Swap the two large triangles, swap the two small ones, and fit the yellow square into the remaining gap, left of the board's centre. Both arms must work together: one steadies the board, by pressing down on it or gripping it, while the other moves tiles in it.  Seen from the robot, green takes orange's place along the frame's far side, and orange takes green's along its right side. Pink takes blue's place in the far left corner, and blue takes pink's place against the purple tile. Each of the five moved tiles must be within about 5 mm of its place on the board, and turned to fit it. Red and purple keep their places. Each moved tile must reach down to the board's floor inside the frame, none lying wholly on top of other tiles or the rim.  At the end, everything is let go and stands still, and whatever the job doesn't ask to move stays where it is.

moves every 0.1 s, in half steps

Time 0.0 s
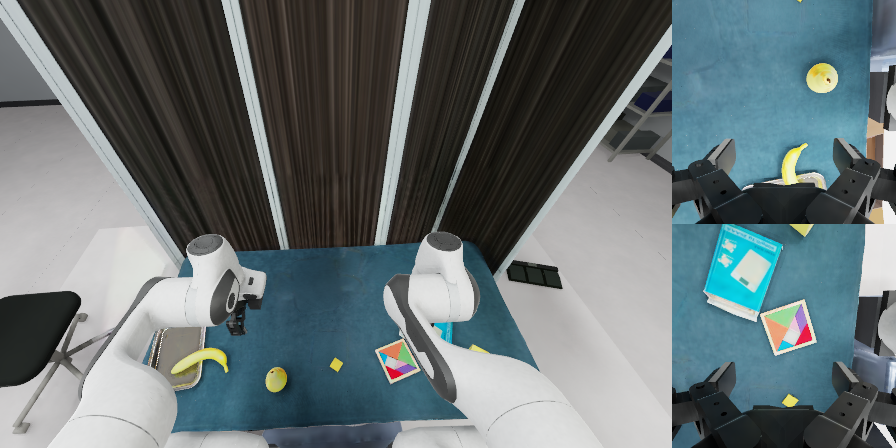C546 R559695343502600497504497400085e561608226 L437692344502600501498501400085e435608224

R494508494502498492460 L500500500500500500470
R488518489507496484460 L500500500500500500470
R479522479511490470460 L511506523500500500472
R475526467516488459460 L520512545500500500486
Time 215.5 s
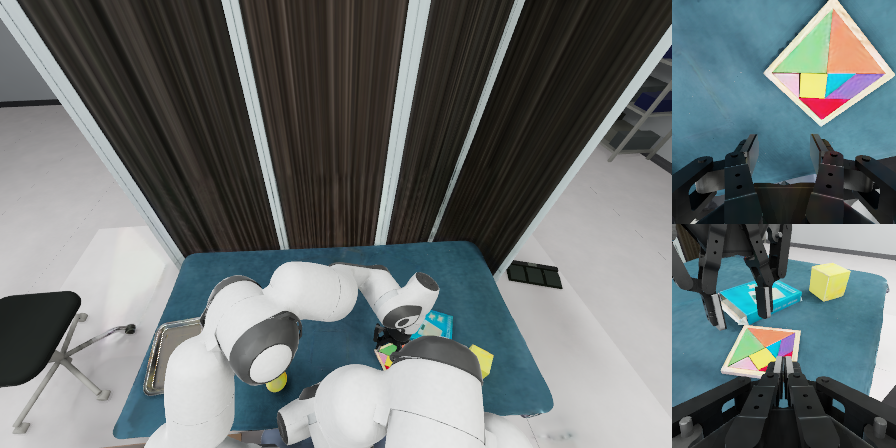C546 R533743316577547543550499413002e532605265 L542741335476595479590514458046e463618306

R493496488 L504506502
R494496492 L504506502
R498498496 L504506502
L504504502
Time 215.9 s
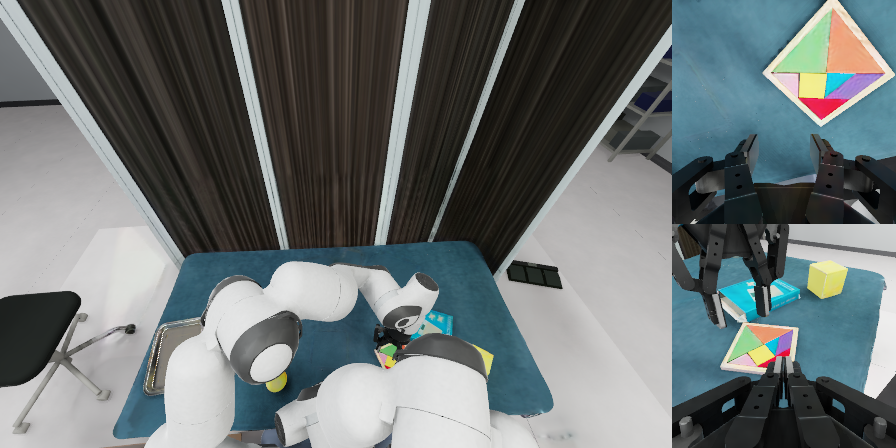C546 R532742315576549543549499413002e533604266 L542741335476595479590513458046e463619306

L504502502
R504502500 L504500504
R506502502 L504498504
R506502502 L502498504
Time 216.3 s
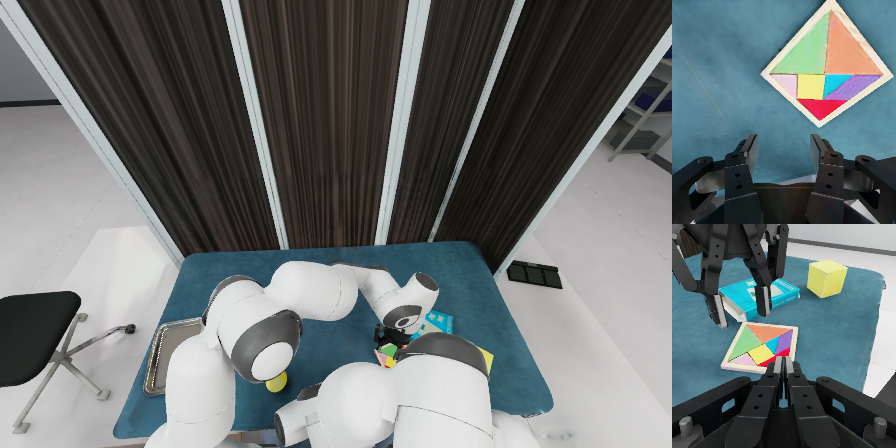C546 R532742315576549542549499413002e534604266 L542742335477595479590513459046e463619307

R506502502
R506502502
R504502500
hold
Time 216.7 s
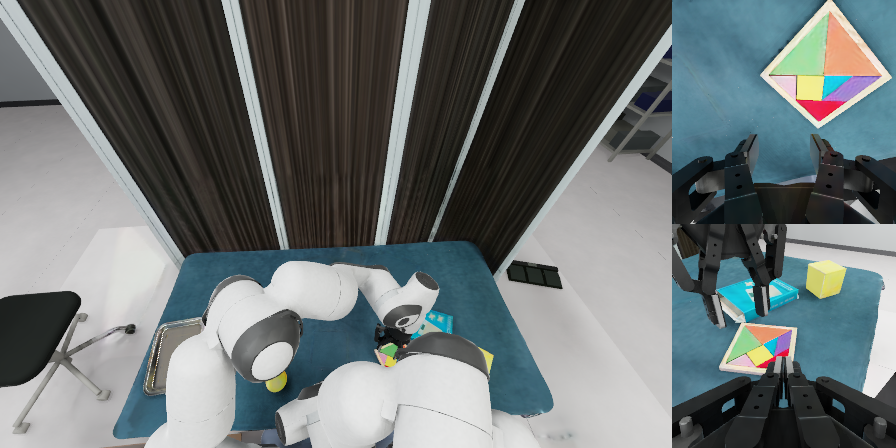C546 R533742315577549542549499413002e534604266 L543741335477595479590513459046e463619307

hold
hold
hold
hold
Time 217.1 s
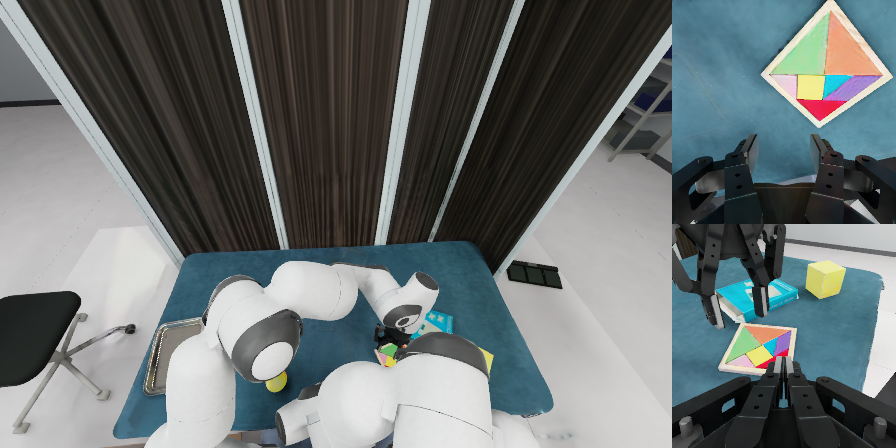C546 R533742315577549542549499413002e534604266 L542741335476595478590513459046e463619307

hold
hold
hold
hold
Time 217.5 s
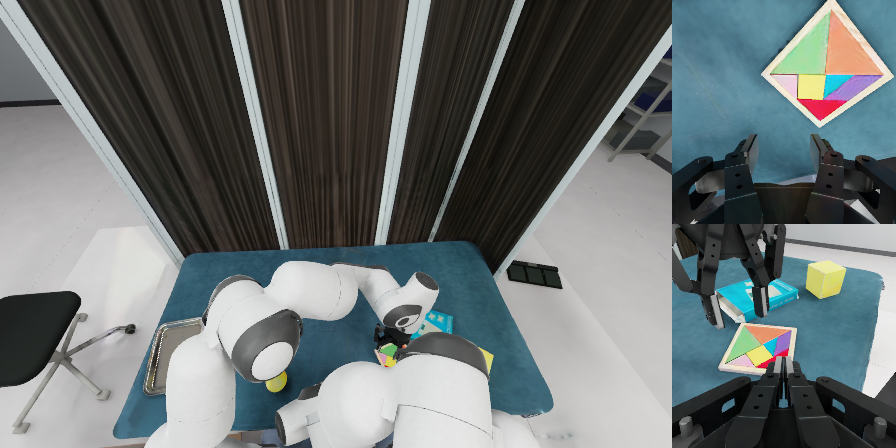C546 R533742315577549542549499413002e534604266 L542741335476595478590513459046e463619307

hold
hold
hold
hold
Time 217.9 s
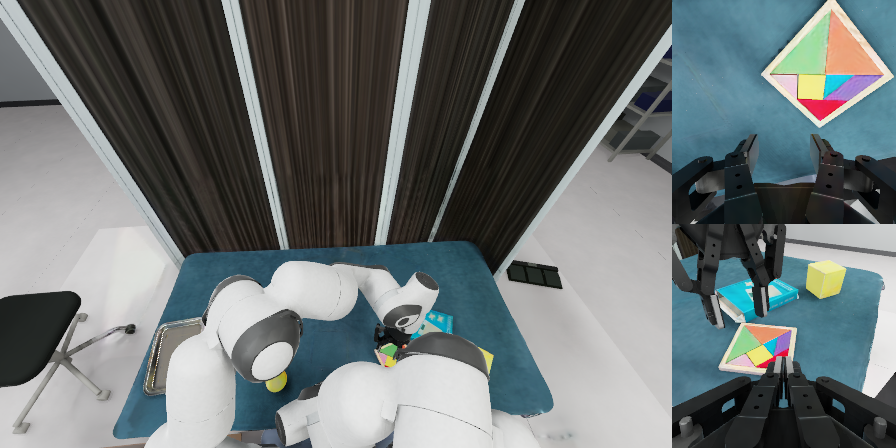C546 R533742315576549542549499413002e534604266 L542741335476595478590513459046e463619307

done
